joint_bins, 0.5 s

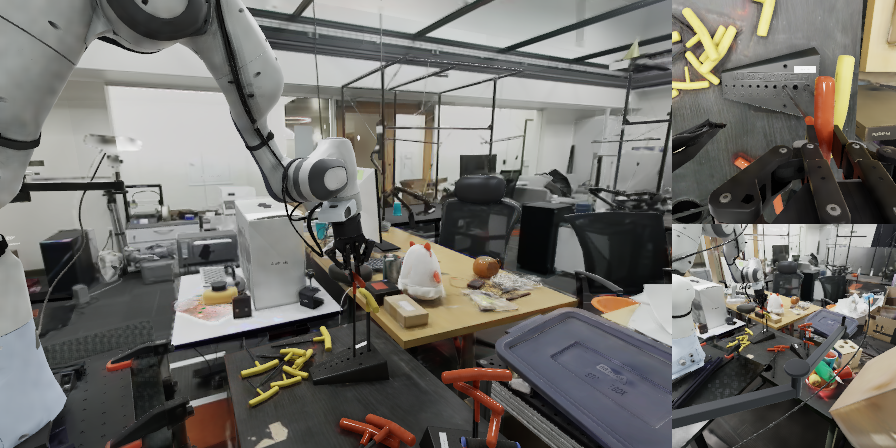R joints -7 31 11 -113 -16 152 119, 653 49 271, 15 -1 -99, 96 -25 15, 17. Camera 162 -579 570, 56 81 -20, 82 -57 -2

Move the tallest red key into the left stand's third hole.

128 129 127 127 128 130 128 1
